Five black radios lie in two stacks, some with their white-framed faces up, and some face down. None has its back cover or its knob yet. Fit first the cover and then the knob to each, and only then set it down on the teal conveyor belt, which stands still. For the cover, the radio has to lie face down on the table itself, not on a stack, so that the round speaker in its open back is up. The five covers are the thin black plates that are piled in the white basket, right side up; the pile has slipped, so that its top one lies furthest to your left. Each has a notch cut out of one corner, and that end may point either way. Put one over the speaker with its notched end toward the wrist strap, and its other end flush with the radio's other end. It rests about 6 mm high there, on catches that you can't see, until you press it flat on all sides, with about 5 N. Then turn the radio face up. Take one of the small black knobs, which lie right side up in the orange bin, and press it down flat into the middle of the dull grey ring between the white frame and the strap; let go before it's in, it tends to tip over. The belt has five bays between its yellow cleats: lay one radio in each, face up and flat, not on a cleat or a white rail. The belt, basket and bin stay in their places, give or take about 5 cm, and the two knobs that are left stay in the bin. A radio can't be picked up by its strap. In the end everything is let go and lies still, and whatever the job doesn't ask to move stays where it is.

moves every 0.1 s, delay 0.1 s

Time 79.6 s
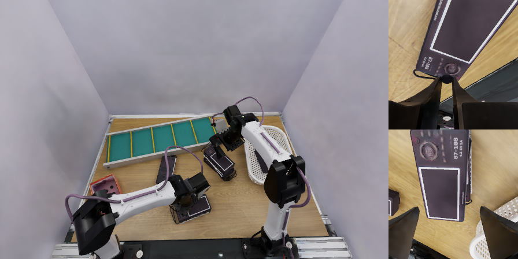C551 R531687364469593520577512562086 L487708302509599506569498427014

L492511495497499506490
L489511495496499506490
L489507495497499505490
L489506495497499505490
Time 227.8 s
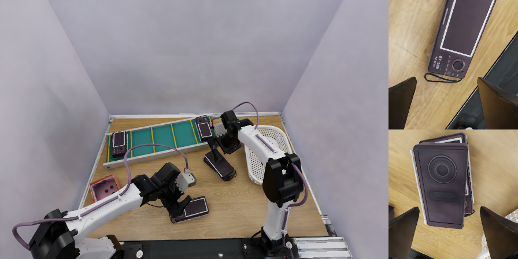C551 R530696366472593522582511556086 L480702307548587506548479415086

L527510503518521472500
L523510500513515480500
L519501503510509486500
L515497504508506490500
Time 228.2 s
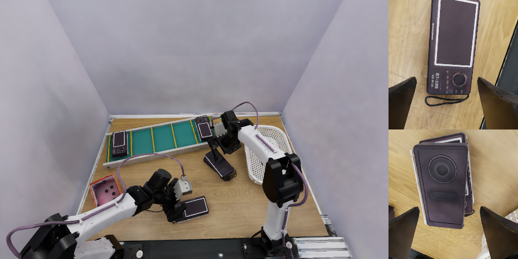C551 R530696366472593522582511556086 L484708307566575506529482406086

L510497503505504493500
L507500500503504495500
L506501498502504495500
L505502497502504496500
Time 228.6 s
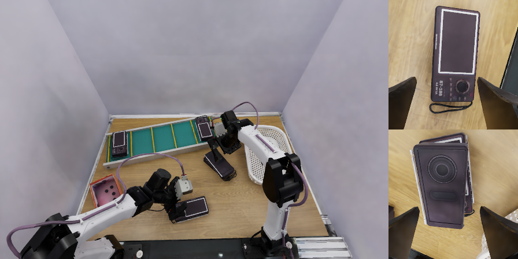C551 R530696366472593522582511556086 L486707309569571508527485405086

L504502497501503497500
L503501499501502498500
L503500500
hold
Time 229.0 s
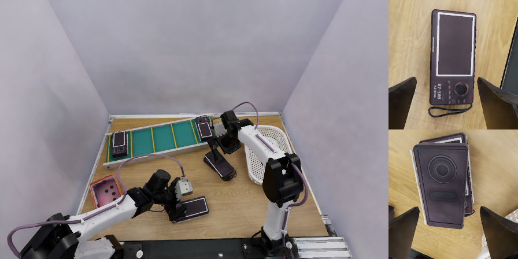C551 R530696366472593522582511556086 L488707308572569507524485404086

L499502499
L499503499
L498503499
L499502499
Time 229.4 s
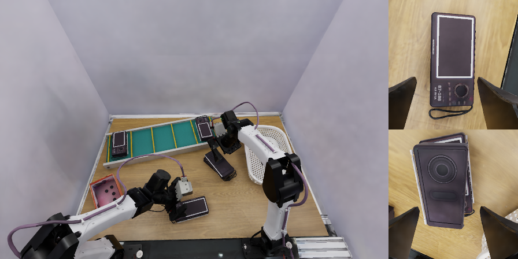C551 R530696366472593522582511556086 L488707308573568507523486404086

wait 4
L500508496
L501516492499501500500
L502521490
L504520492
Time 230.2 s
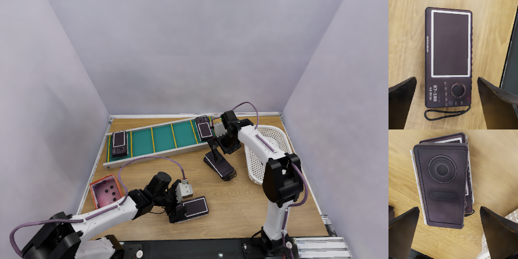C551 R530696366472593522582511556086 L488710306572570505522484404086

L506512499
L506507504502498498500
L504507505507498499500
L503508505511497501500
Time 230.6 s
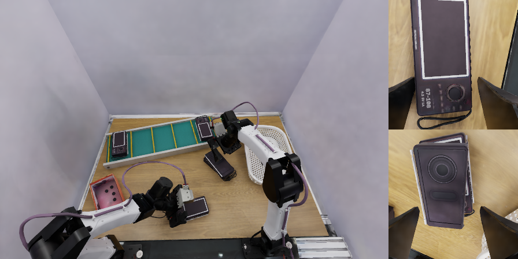C551 R530696366472593522582511556086 L488716303571570503520484403086

L502508506514497501500
L502505507513497501500
L502501510510497500500
L502498510508497500500
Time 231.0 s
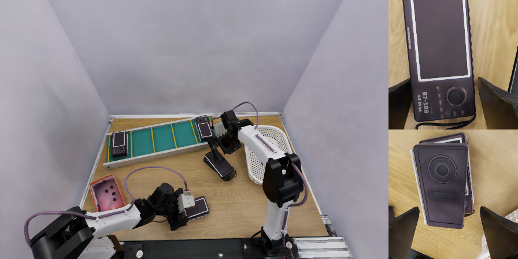C551 R530696366472593522582511556086 L488719302570571509520493402086

L502496510506497499500
L501497509505498499500
L500497508504498499500
L501497507504498500500
